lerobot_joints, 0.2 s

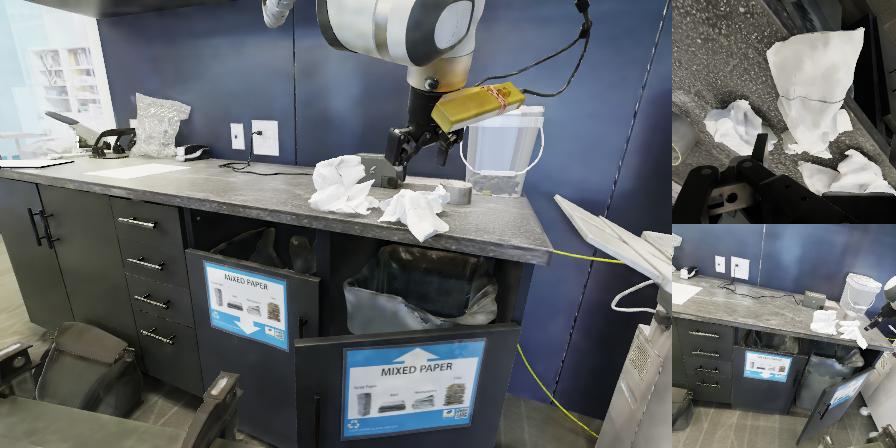R joints -49 28 27 -116 5 165 -72, 654 -251 123, 44 4 -90, -58 77 -25, 88. Camera 14 -229 226, 93 20 -32, 22 -98 2
{"j1.pos": -48.8, "j2.pos": 28.2, "j3.pos": 27.0, "j4.pos": -115.9, "j5.pos": 5.5, "j6.pos": 165.3, "j7.pos": -72.2, "grip.pos": 100}

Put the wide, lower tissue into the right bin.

{"j1.pos": -45.3, "j2.pos": 33.8, "j3.pos": 24.2, "j4.pos": -109.6, "j5.pos": 1.3, "j6.pos": 162.6, "j7.pos": -71.1, "grip.pos": 100}
